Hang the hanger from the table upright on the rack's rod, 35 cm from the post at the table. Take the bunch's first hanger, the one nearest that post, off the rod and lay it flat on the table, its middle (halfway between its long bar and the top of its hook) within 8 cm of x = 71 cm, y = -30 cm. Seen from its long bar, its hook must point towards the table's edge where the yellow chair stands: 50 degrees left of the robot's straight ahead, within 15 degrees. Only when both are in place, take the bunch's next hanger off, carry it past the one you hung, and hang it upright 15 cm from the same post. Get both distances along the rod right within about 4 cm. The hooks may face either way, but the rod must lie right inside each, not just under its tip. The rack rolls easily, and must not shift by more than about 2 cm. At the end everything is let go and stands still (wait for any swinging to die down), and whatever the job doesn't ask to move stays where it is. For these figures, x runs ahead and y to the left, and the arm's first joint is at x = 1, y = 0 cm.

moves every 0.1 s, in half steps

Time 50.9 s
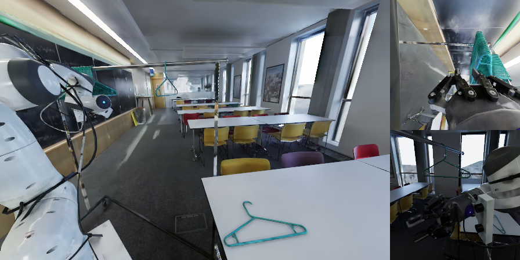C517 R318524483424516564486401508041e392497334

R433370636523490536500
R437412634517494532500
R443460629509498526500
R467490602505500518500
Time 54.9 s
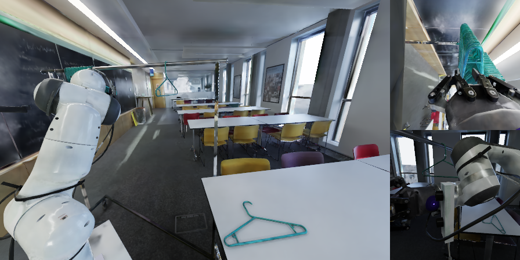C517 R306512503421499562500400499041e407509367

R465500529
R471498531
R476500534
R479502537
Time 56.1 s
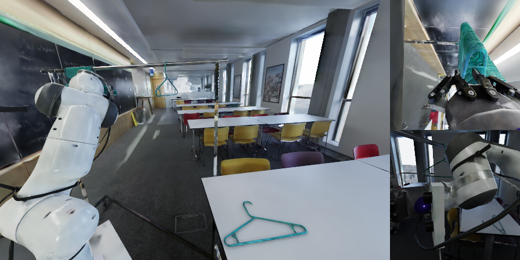C517 R300510506422499562499400497041e402513371

R489508522
R489508522
R489508522
R489508519
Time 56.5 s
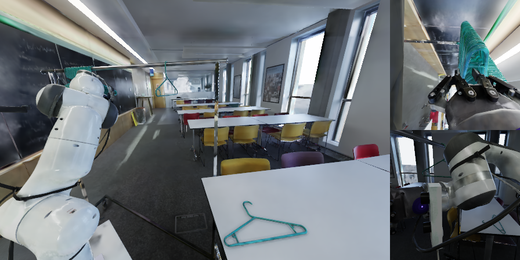C517 R300511508422499563499400498041e402514372

R492506514
R498502510
R502498504
R503496500
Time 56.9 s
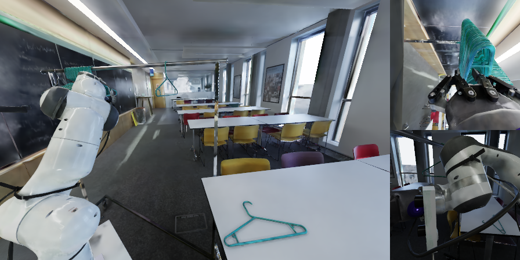C517 R299512510422498563500400498041e401516374

R502496497
R500498493
R500500493
R500500493
R500500493
R500500493
R500500493
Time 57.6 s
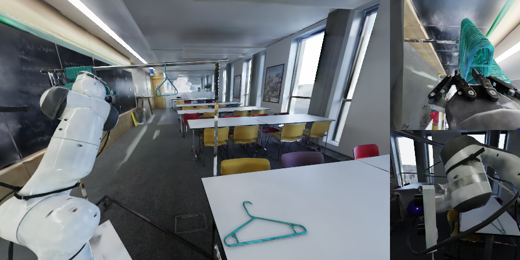C517 R299511510422498563501400498041e401516374

R500500493
R499502494
R501504496
R502504497
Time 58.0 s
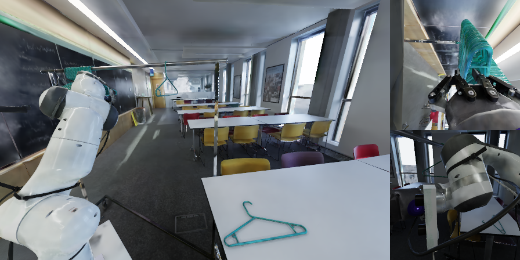C517 R298511509422498563500400497041e401516374

R503504500
R504502501
R504500501
R504500501
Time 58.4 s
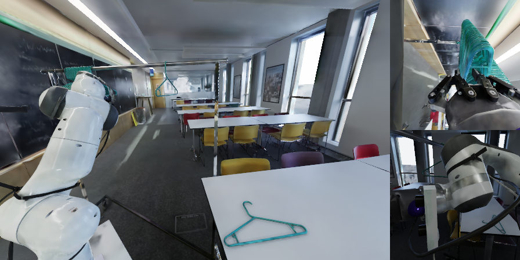C517 R299512509422499563500400498041e401516374

hold
hold
hold
hold
hold
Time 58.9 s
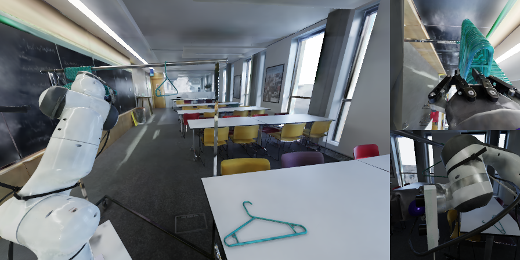C517 R299512509423499563500400498041e401515374

R501496498
R504494498
R506492499
R508492499
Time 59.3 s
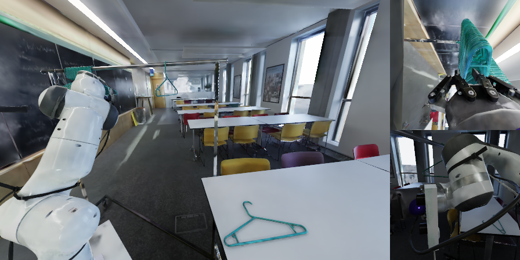C517 R300511509423499564499400497041e401515373

R504494498
R502496497
hold
hold
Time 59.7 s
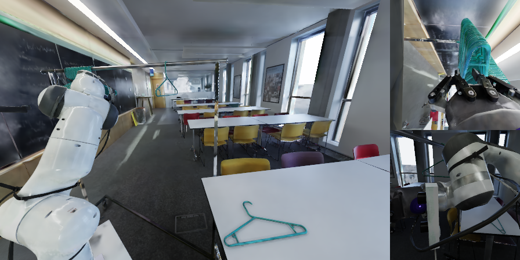C517 R300511509423499564499400497041e401515373

hold
hold
R496498499
R492498501
R492498501
